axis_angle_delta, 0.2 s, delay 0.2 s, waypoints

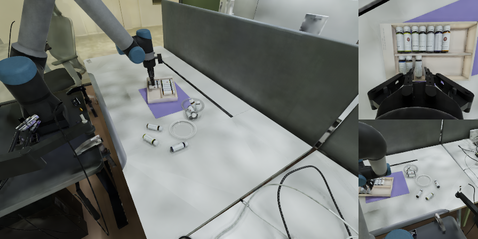R 568 109 55, 6 -3 -100, -37 -93 0, 28. Camera 218 -810 583, 38 64 -66, 86 -51 0

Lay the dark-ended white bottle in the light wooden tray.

position: -2.3 -11.6 3.6; rotation: 0.37 0.77 -0.52 0.3; gripper: 4.2
